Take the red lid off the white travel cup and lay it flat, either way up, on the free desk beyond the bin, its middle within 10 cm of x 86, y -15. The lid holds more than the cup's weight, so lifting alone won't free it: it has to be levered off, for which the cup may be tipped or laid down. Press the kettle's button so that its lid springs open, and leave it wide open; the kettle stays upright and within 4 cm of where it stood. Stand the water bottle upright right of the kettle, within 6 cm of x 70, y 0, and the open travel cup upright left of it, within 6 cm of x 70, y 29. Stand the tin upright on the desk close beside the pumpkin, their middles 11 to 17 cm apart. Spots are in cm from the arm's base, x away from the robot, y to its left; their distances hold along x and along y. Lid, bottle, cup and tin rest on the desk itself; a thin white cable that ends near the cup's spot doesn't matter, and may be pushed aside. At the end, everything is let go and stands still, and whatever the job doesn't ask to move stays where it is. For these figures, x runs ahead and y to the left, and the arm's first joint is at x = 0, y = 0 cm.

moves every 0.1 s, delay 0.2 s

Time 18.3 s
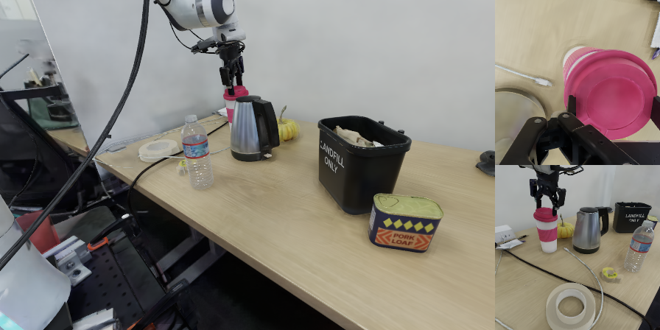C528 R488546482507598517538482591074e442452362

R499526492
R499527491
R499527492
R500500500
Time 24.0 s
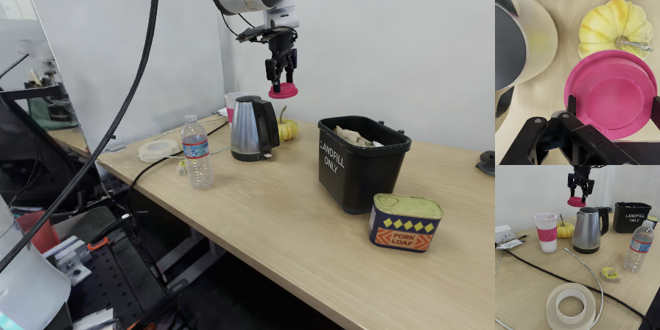C528 R529541453508599512563485576074e453448351

R530515483500505499490
R533515484500505499490
R535515484500505499490
R540517482500506499490
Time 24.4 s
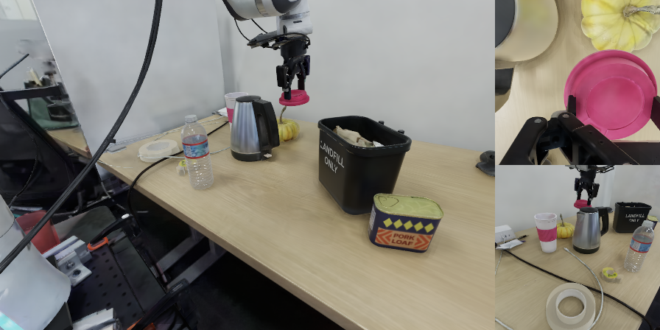C528 R537546445507599510568488572074e456450350

R534515487500505499490
R535516485500505499490
R536517484499505499490
R540518481499506500490
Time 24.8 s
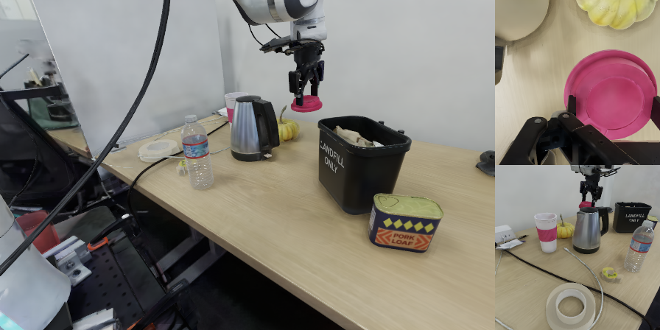C528 R546550439507599509573488567073e460453350

R533515486499505500490
R534516485499505500490
R536517484499505499490
R539519481498506500490
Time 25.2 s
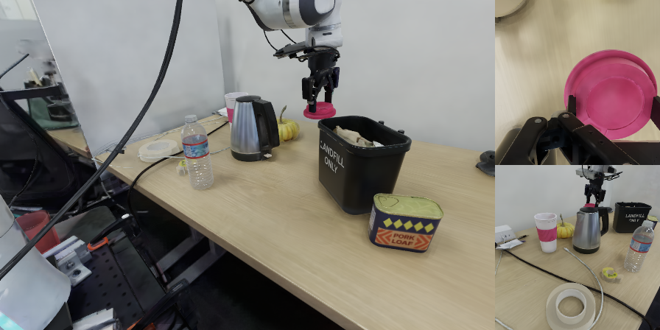C528 R556554432507599508578489562073e464458349

R532515486499505499490
R531521486499506500490
R531526487499507500490
R529527487498507500490
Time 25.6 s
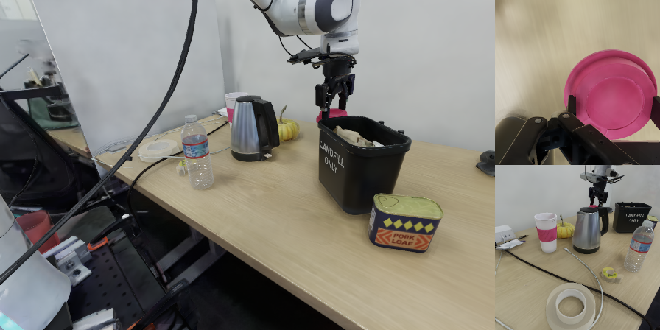C528 R563558427507600507581491558073e468463349

R528535489498505499490
R525539491498504499490
R519533496498503499490
R515532499
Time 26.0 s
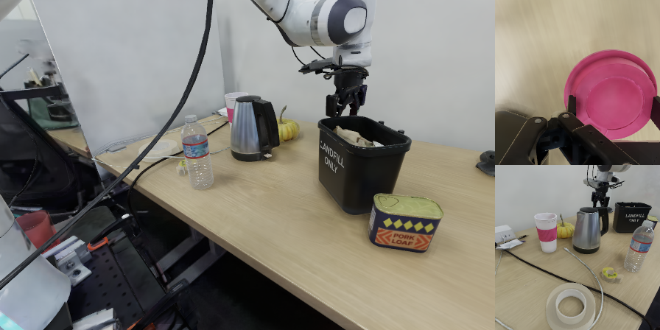C528 R570566422506600506583492555073e472470349

R512529501
R510526501
R509520501499501499490
R509517501
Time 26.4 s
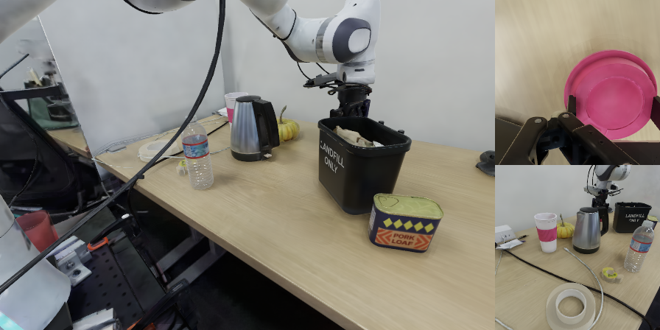C528 R572575421504600504584494554073e475477350

R509515501
R507514501
R507514501
R506513501
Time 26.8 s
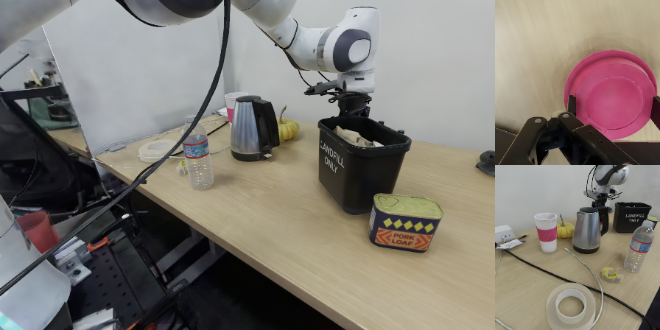C528 R573580421504600504584494553073e476481350

R506513501
R506513501
R507511501
R507508502
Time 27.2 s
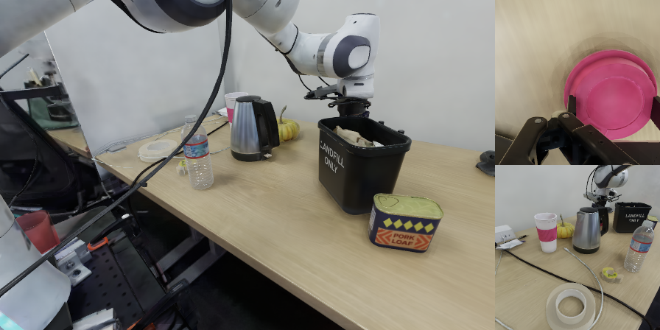C528 R572583420503600504584495553073e476484350

R508505502
R508503502
R508503502
R507503502
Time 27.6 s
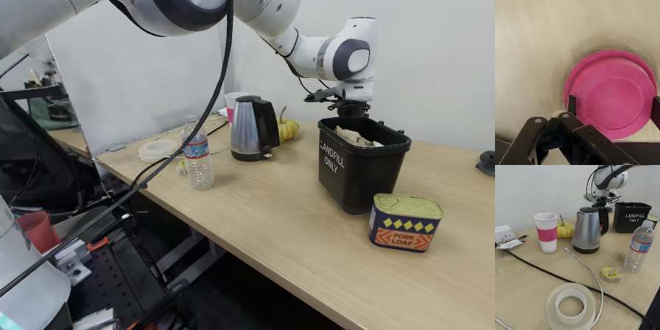C528 R572584420503600504584495553073e476485351

R505503502
R502503502
R501501501
hold
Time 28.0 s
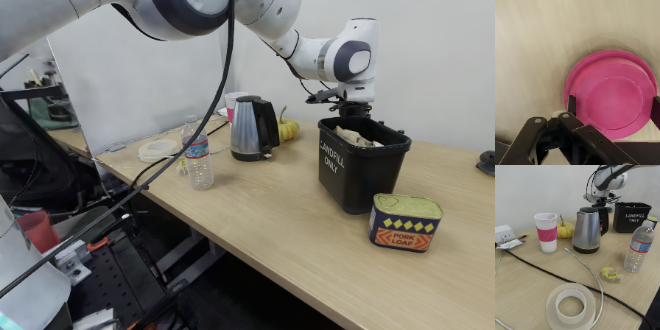C528 R574585421505600504584494553073e476486351

hold
hold
hold
R500501500500500500516
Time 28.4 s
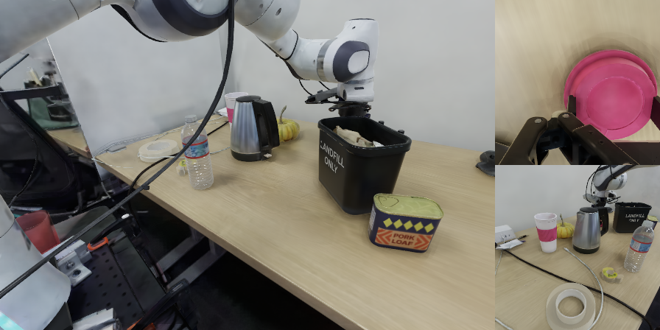C528 R574585421506600504584493553073e476486351

R499501500500500500516
R499501500500500500516
R499501500500500501509
hold
